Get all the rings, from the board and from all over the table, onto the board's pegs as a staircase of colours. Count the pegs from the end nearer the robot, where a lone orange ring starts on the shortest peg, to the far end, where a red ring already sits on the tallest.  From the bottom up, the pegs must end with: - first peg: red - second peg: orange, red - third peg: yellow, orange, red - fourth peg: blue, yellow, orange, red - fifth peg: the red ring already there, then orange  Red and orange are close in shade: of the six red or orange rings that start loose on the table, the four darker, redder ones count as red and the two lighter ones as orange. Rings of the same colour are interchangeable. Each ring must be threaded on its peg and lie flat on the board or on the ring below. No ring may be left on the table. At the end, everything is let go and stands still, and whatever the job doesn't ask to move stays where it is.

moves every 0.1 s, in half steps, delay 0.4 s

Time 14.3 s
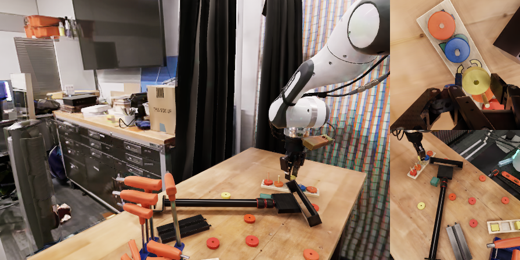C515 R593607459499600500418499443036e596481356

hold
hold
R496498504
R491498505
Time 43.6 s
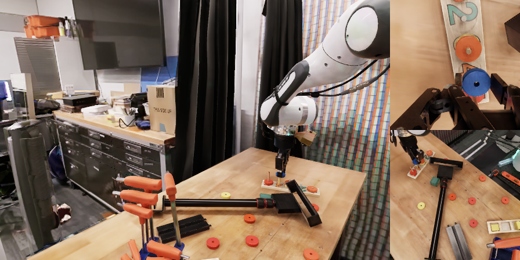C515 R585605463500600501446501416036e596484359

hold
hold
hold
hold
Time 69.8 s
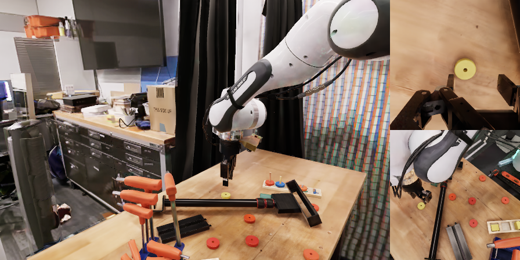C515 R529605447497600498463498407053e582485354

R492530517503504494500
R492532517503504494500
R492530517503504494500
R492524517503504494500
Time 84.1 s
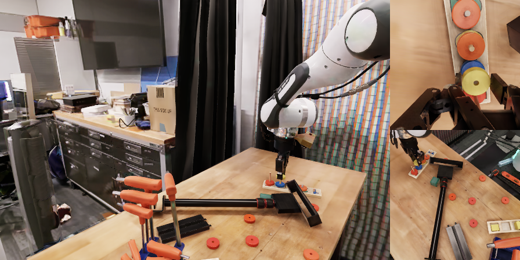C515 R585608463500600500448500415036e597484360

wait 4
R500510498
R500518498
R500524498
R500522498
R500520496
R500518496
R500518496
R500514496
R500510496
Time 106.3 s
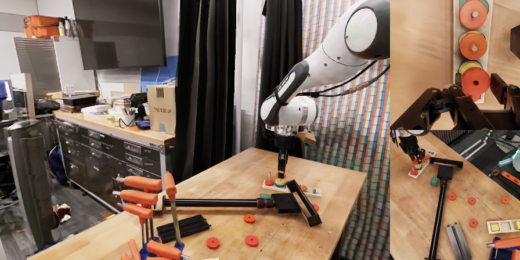C515 R585606463500600500460499408036e596484359

R500504502
R502504502
R500506502
R500506502
R500508502
R500510502
R500510502
R500510502
R500510502
R500510502
R498506500
hold
R498492502
R498490502
R498490502
R498492500
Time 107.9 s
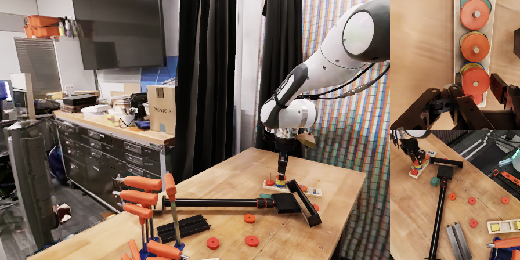C515 R586608463500600499460499408036e596485360

R498494498
R498494498
R498496496
R498496496
R498498496
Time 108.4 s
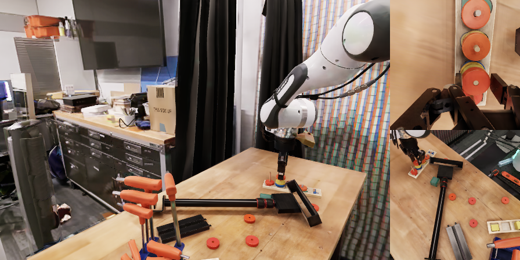C515 R586608464500600500460500408036e596485360

R498500496
R499500494
R499500494
R498500496
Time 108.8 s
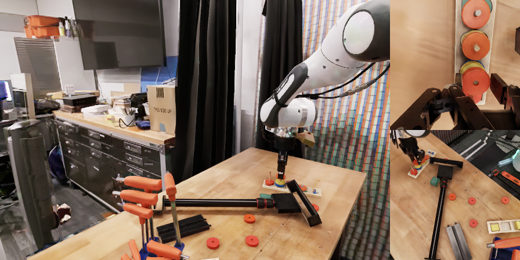C515 R586608464500600500460500408036e596485360

hold
hold
hold
hold
hold
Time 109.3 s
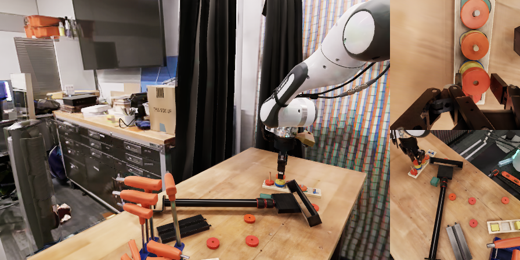C515 R585607463500600500460500408036e596485360

R500506498
R500512498
R500516498
R500520498
R502524500
R502522502
R501520506
R501518508
R501516508
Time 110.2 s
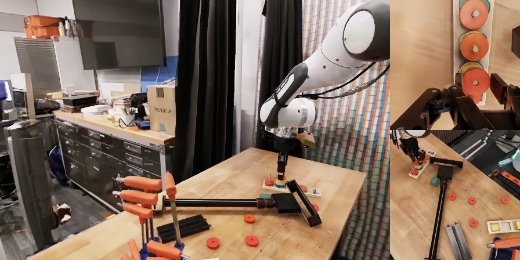C515 R585608462500600499460499408036e596485360

R501514508
R501514510
R501512510
R499510508
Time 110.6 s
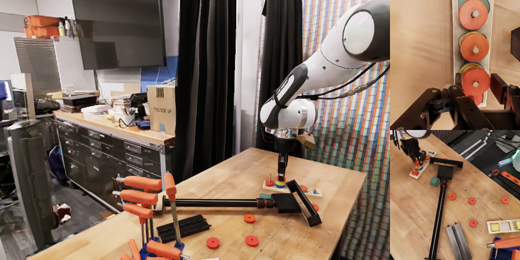C515 R585609462500600498460498408036e596485360

R499506506
R500500504
hold
hold
hold
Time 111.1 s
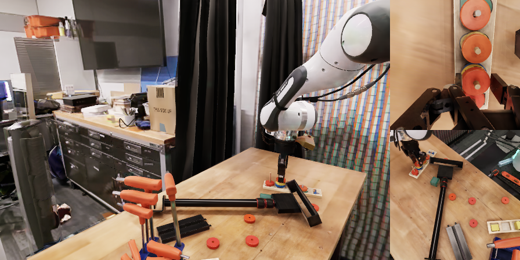C515 R585611463500600499460499408036e596485361

R500498502500500500517
R500498502500500500517
R500498502500500500517
R500498500500500500511
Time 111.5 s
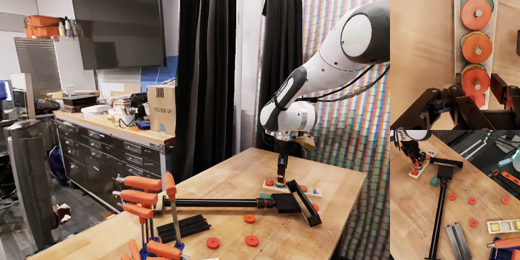C515 R585611463500600499460499408036e596486361

R500476500
R500454500
R489428469
R480406434
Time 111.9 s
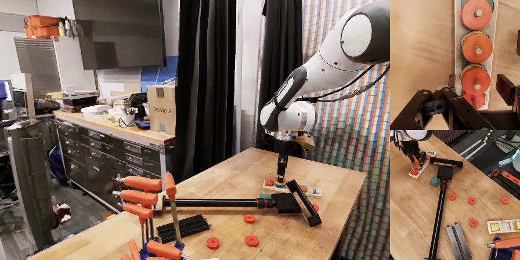C515 R585611463500600500460499408051e596485361

R471418403
R469436382
R470458371496502496500
R482476394497502494500
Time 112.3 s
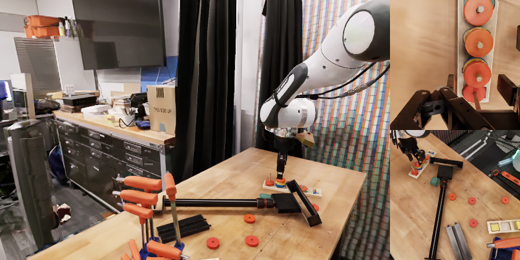C515 R584606464499600501460501408053e596484359

R486484398499502494500
R486490400501504494500
R480492394501504494500
R484492412500504496500
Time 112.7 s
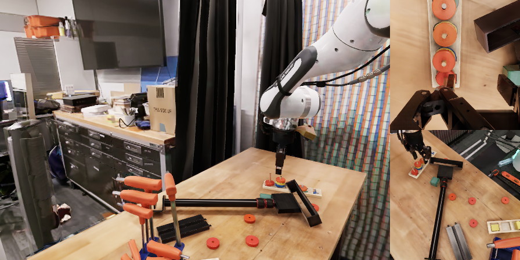C515 R579597452497600500462499408053e598476349

R483490410502504496500
R483490406502504496500
R480492396502504496500
R484490414502504496500
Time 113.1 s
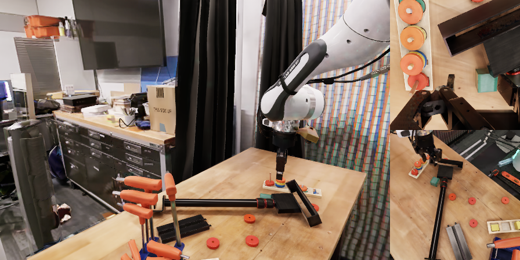C515 R575597440498600499462498408053e599472341

R484490412502504496500
R483490408502504496500
R480492400502504496500
R486492416504504496500
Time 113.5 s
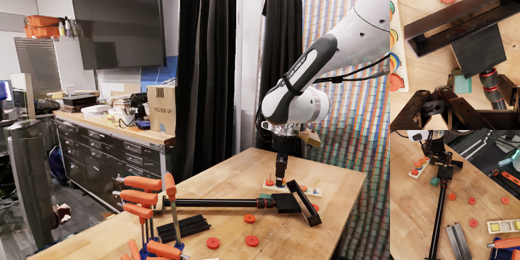C515 R571597429498600498462498408053e600469333

R484490414504504496500
R485490410504504496500
R480492400504504496500
R486492418504504496500
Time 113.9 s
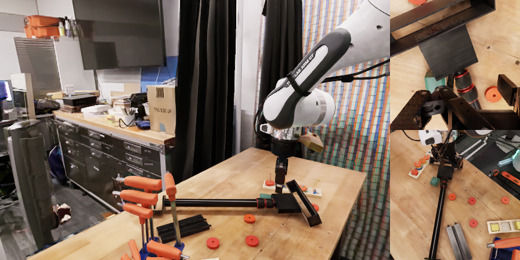C515 R567597417498600498462497408053e602466326

R486492416504504496500
R484492414504504496500
R481492404504504496500
R485492422
